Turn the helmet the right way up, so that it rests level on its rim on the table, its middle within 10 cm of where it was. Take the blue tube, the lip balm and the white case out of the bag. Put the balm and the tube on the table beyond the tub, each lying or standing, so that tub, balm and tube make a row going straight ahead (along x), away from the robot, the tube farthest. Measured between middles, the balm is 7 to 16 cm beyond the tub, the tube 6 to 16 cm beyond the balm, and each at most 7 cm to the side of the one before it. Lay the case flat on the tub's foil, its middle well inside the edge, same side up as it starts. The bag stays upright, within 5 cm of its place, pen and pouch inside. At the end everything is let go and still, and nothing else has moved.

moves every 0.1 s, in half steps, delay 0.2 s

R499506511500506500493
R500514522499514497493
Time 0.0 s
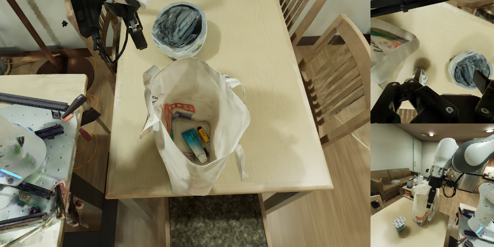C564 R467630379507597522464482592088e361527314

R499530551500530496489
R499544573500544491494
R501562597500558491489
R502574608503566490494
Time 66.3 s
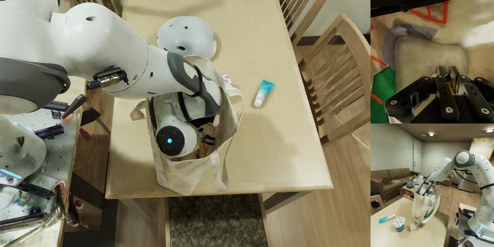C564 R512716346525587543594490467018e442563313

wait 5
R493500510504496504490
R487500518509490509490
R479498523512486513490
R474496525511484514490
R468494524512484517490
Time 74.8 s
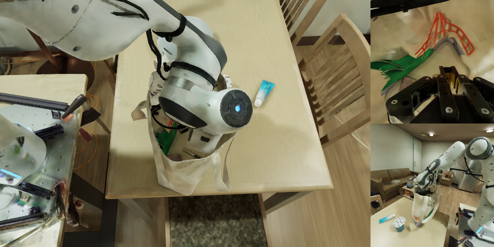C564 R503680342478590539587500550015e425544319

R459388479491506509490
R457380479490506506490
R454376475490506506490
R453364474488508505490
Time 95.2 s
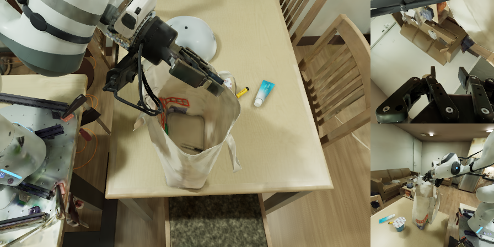C564 R516605320582537458511563577044e365541362

R514476503493502492500
R514478503495502493500e501506507
R514478503495502493500e502504505
R513482502496500494500
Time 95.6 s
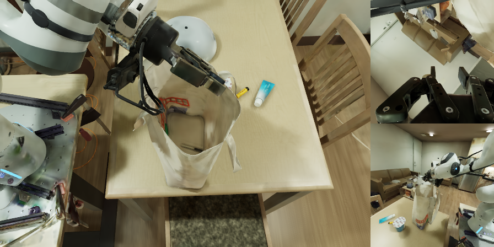C564 R517604320583536457511565575044e366541362

R508488502
R504494500
hold
hold
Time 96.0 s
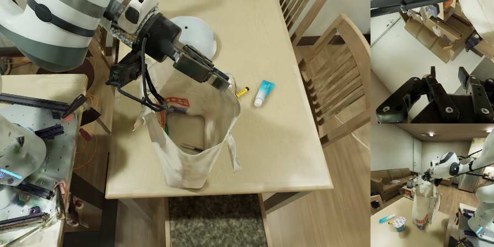C564 R518602321583533456513566574044e366541363

hold
hold
R500502504496498504500e500502504
R503504517484488510500e504508511
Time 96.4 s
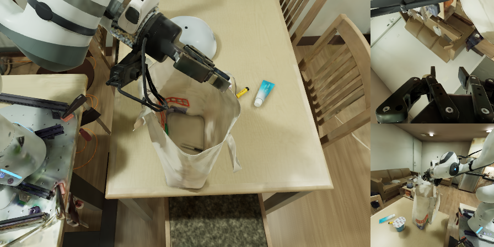C564 R519602320584533456513566574044e366541363

R505510534462476521500e507516521
R504520549441462533500e513524533
R502532559423450547500e520534546
R495546555409444557500e524542555
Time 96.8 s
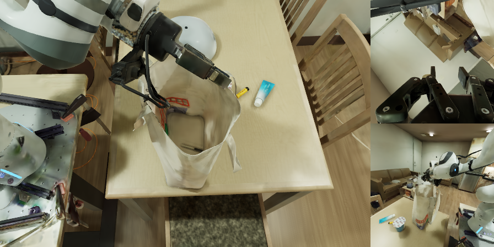C564 R519604324585533459502576565044e367543365

R487556543398444565500e530550560
R480564526392444569500e534554562
R473564509393448572500e538556559
R469558496398454570500e538556555
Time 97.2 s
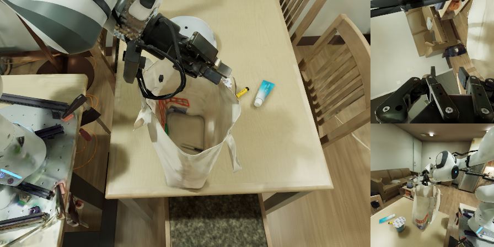C564 R518612331585540466464592518044e371548371

R471546486408462564500e536554549
R475532483425470552500e529546541
R480518486445480538500e519536530
R487504494468488524500e511522519
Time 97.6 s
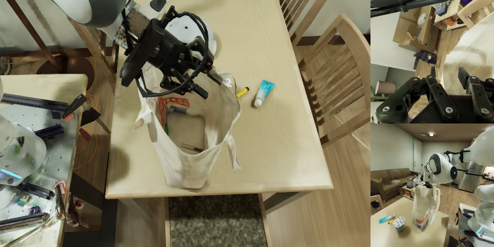C564 R514622329578549462439572466044e375554377

R493496501484494514500
R496494507494496508500
R496494507497498505500
R496494509
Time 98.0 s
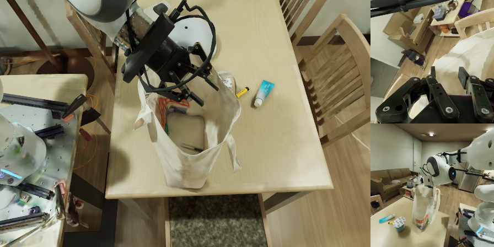C564 R513623327576550459435561455044e377557380

R496494509
R496494507
R498492504
R500494500
